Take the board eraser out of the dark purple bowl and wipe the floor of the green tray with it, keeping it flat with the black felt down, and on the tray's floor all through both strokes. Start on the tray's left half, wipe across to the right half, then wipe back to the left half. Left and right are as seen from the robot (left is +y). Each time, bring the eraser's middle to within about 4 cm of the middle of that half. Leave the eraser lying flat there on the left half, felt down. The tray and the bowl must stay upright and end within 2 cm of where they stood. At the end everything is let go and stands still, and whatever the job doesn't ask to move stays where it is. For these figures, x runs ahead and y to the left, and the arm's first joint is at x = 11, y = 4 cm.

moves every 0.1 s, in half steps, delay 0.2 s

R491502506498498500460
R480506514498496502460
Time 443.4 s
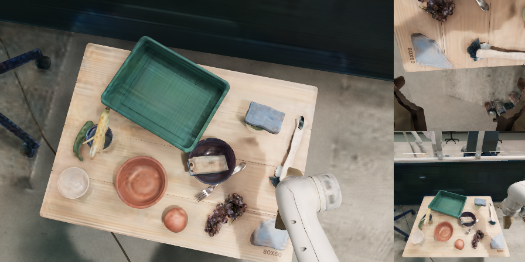C578 R557794267499600507478506403152e554694174

R479506516498494502460
R478506514496494503460
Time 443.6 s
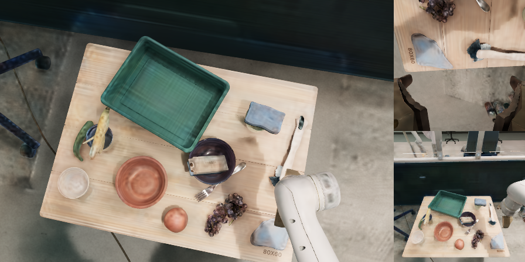C578 R556795267499600506479506402128e554694175

R477506517497494505470
R475508519499494504486
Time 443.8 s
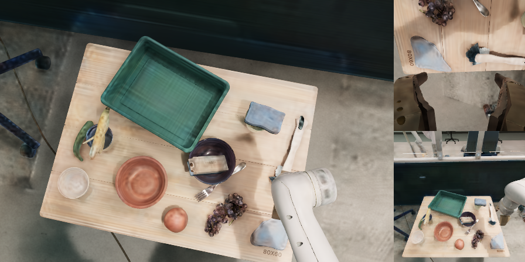C578 R554795269498600505481505402098e554695177

R477508517498494502500
R475508517496494503500
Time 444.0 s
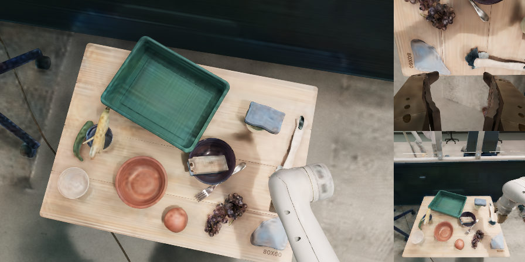C578 R552796270496600504483504402077e555696179

R484506511
R484506511498496502500
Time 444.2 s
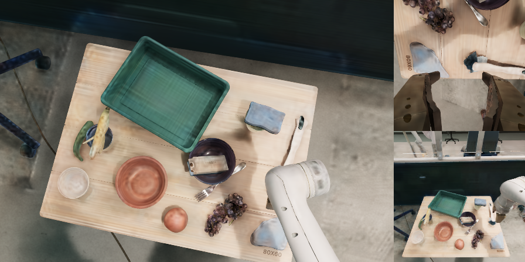C578 R550796272496600504485503401075e555696181

R480506514499494504500
R475508517497494505500
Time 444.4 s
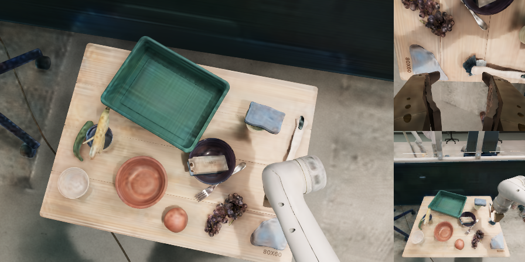C578 R548797273495600503486502401075e555697183

R475510517496494503500
R475510517496494503500
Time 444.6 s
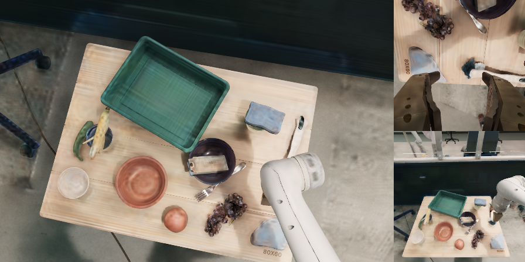C578 R546797274494600502488501401075e555698185

R477508517496494503500
R477508517497494505500
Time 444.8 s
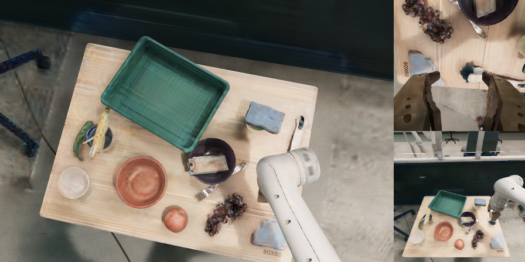C578 R544798276493600501491500400075e554699187

R484506511
R486508511498496502500
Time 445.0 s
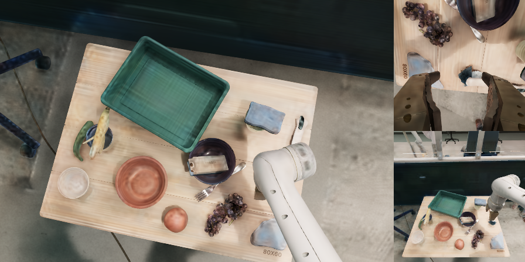C578 R541799278492600500493499400075e554700190

R482510512498496502500
R476512515496494503500e491502528
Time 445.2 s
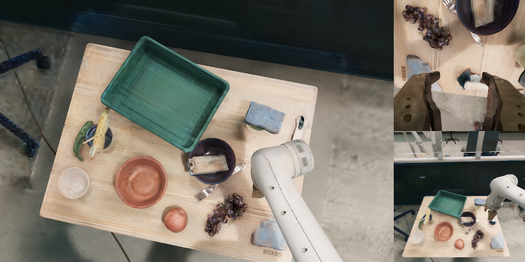C578 R540799279491600499494498400075e554701192

R474510515496494503500e490500531
R475508519498494502500
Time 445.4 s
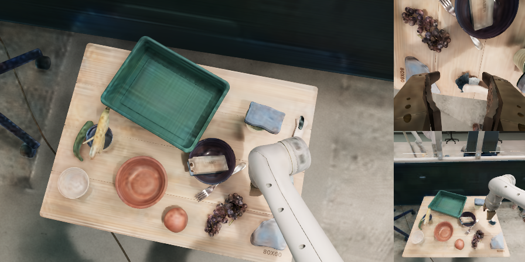C578 R538801280490599498496497400075e554701194

R477508519498494502500
R477512517496494503500
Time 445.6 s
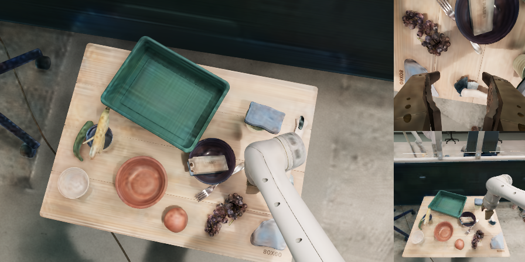C578 R535801282489599497498496400075e553701196

R484508511
R483508509496496503500
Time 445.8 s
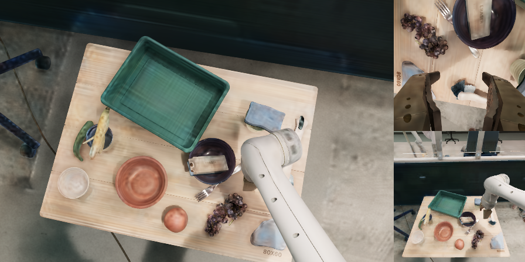C578 R533802284488599496501496400075e552702199

R482510512497496505500
R474514515497494505500
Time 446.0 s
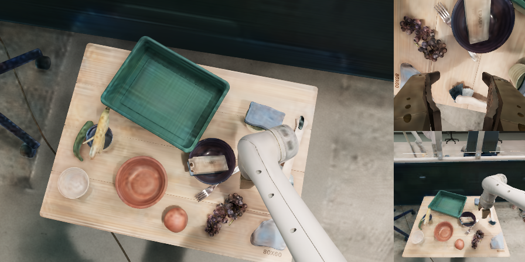C578 R531803285488599495502495400075e552703201

R476514515496494503500e487502529
R476514515496494503500e485500529
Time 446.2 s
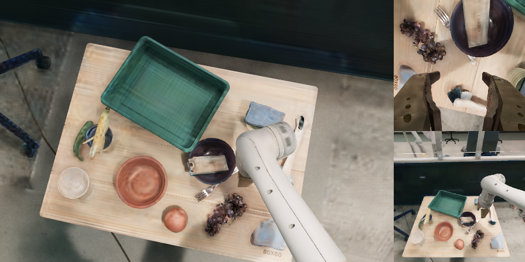C578 R529804286486599494504494400075e551704203

R478512514498494502500
R476512515498494502500
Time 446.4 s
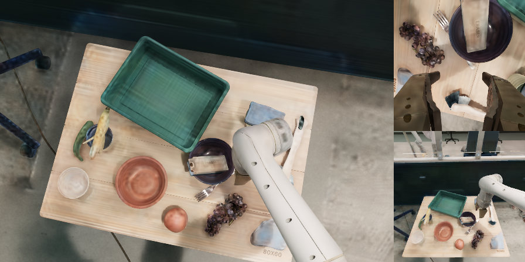C578 R527805287485599492506493400075e550705206

R484510511
R483512509498496502500
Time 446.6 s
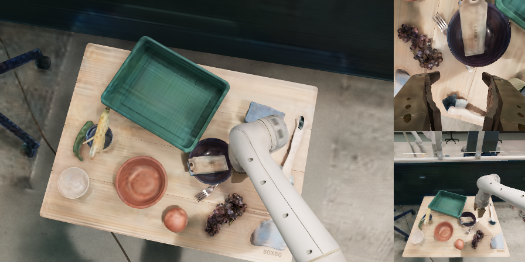C578 R524806289485598491508492401075e549705208

R482514510496494503500
R478518510496494503500
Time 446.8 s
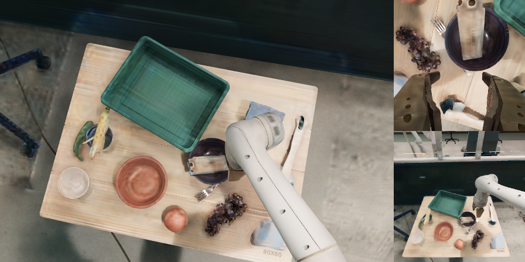C578 R522807290484598491510492401075e549706210

R476518513497494505500
R478518512497494505500e485504527
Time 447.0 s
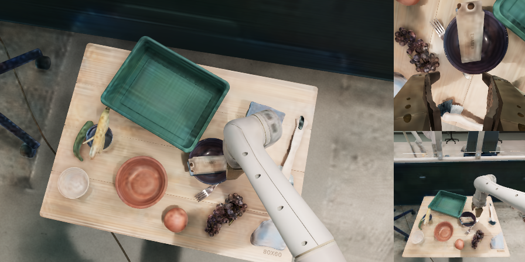C578 R521809291484598489512491401075e548707212

R478518512496494503500e483502528
R480516510498494500500
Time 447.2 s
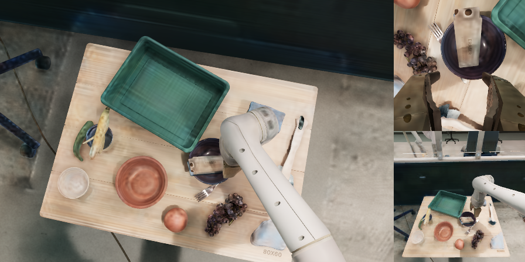C578 R518810292482598488514490402075e548708215

R485512507
R491512504498496502500
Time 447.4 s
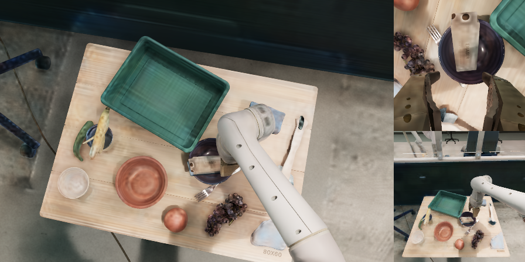C578 R516812293482597487517490402075e546709217

R491514506
R489518504496496503500
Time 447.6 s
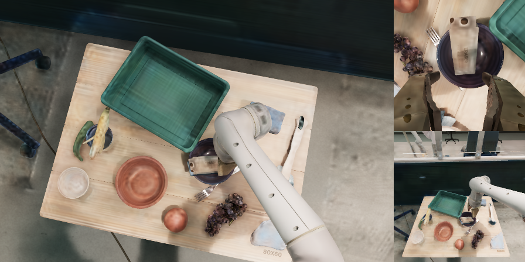C578 R515813294481597486518489402075e546709219

R489516504
R490514502e491500514
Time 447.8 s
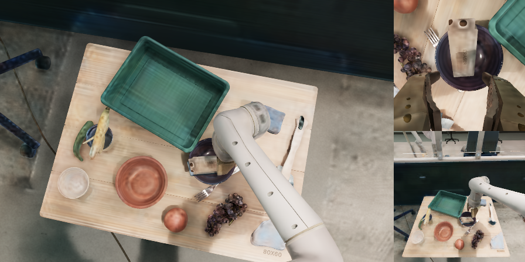C578 R514814294481597485520489403075e545711220

R493512503498498500500e490498512
R492510502498496500500
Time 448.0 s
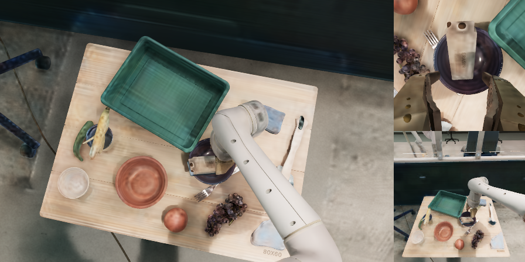C578 R513816295480597484520488403075e545711221

R492510502
R494510501498498502500
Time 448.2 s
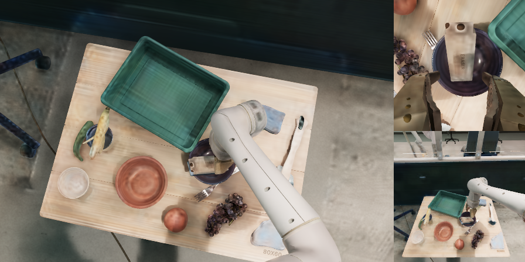C578 R512817295480597484521488403075e544711223

R493510503
R496506501
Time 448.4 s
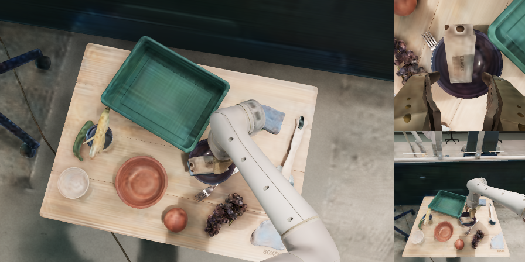C578 R511818295480597483522488403075e544712223

R498506500500498500500
R498508500
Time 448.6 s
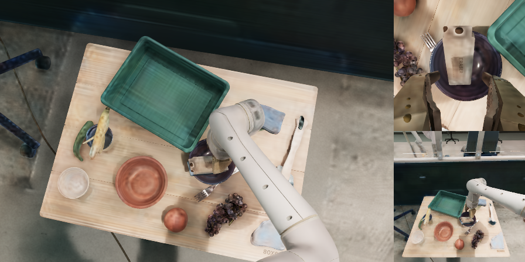C578 R511818295480596483523487403075e544713224

R496512499498498500500
R495512497
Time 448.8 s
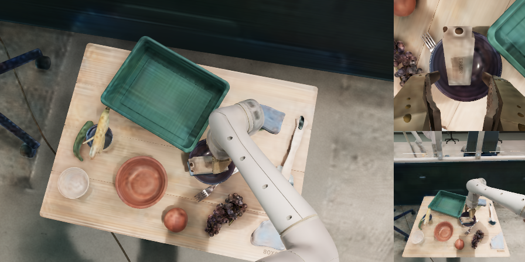C578 R510819295480596483523488404075e543713224

R498512498498498502500
R498510498
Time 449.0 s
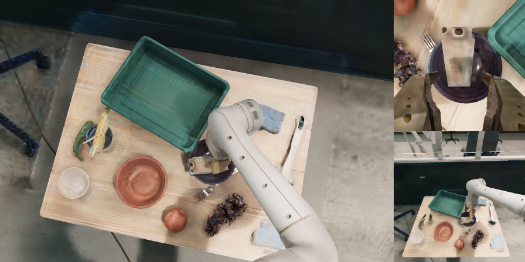C578 R510820295480596482524487404075e543713225

R498510498498498500500e493496507
R498510498e492496510
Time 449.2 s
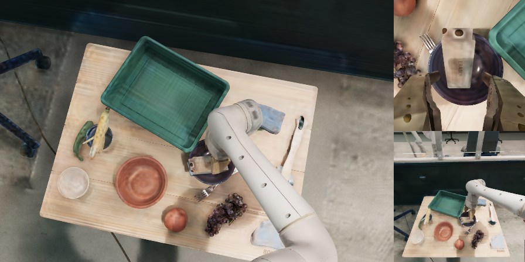C578 R510821295479596481525487404075e543714225

R498506500
hold
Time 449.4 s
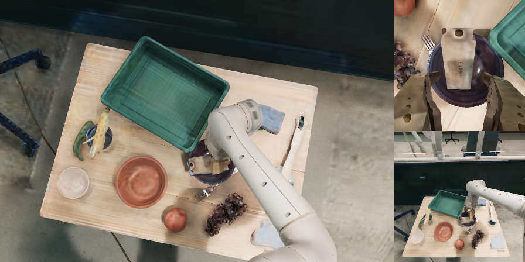C578 R509822295479596481526486404075e543714226

hold
hold
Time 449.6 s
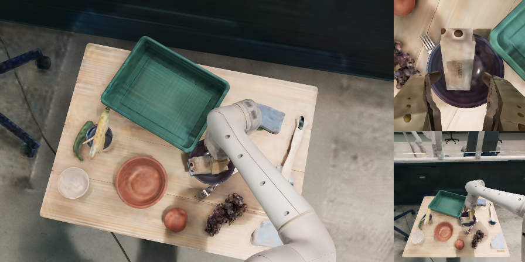C578 R509822295479596481526486404075e542714226

hold
R497510496
R495520495
R495524493
R495522495
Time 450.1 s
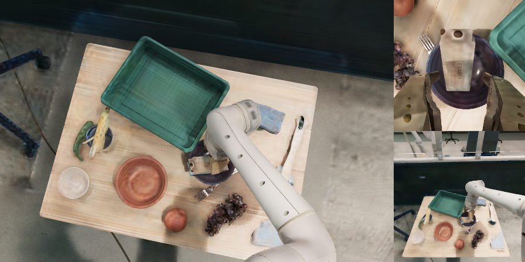C578 R509823295479596481526487404075e542714227

R497520494
R497520494
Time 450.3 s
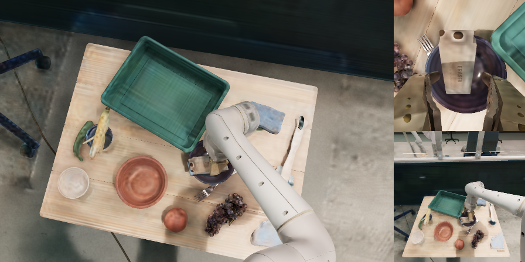C578 R508825295479596481526486404075e542715227

R497518494
R497516496
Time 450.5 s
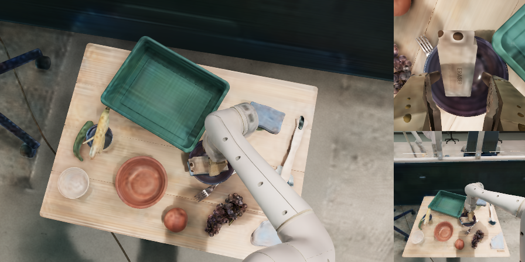C578 R508827294479596481526486404075e543716227

R497514496
R497514496
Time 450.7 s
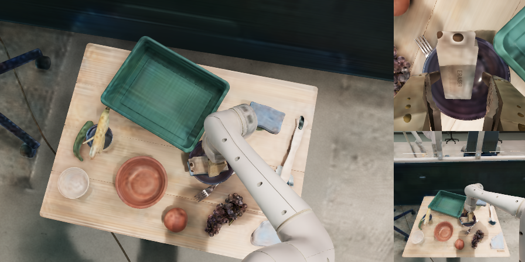C578 R508829294479596481526486404075e543716228

R497512496
R497512496
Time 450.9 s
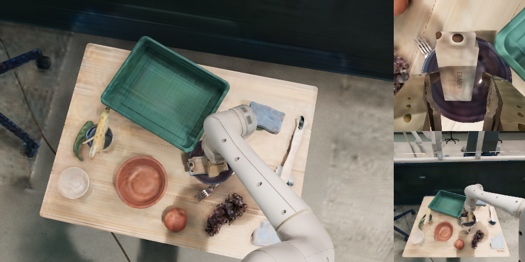C578 R507830294479596481526486404075e543717228

R497510496
R499510496
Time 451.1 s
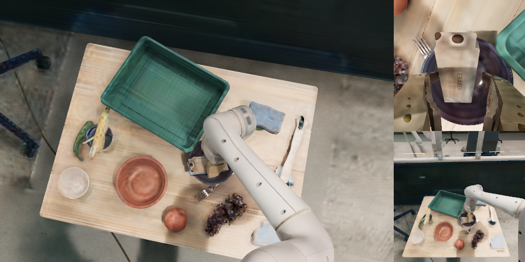C578 R507831293479596481526486404075e543717228

R499512496
R499510496
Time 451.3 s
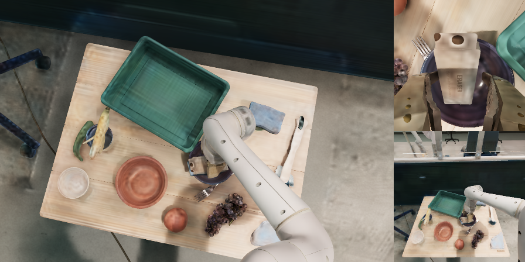C578 R507832293479596481526486404075e543718228

R497510496
R498510498
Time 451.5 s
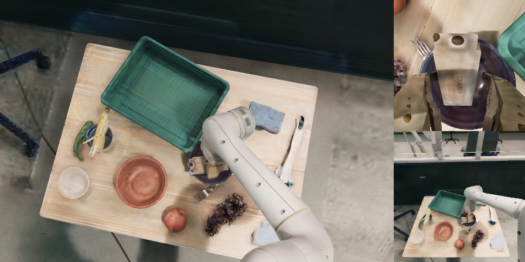C578 R507833293479596481526486404075e543718229

R499512496
R499512496
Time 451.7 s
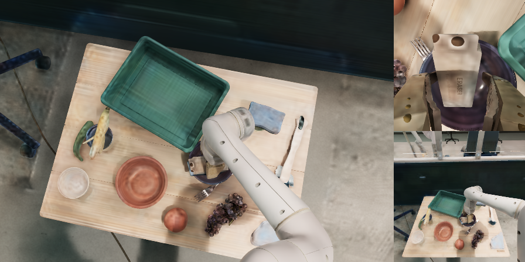C578 R507833293479596481526486404075e543718229

R497510496
R500506498
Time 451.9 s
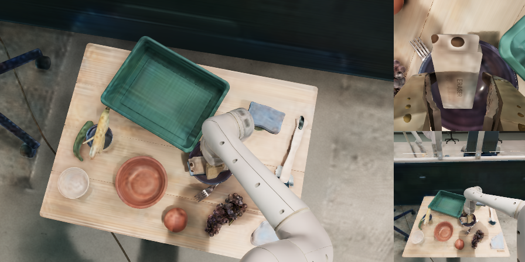C578 R506834293479596481526486404075e543719229

R500504498500500502460
R500502498500500502460
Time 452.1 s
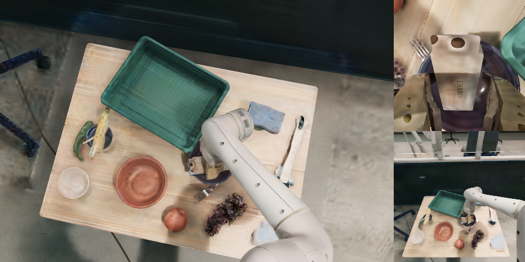C578 R506835293479596481526486404075e543719229

R500502498500500500460
R500502498500500500460
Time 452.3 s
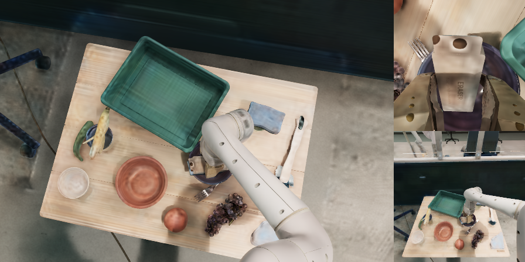C578 R506835293479596481526487404058e543719229

R500502498500500500460
R500502500500500500460
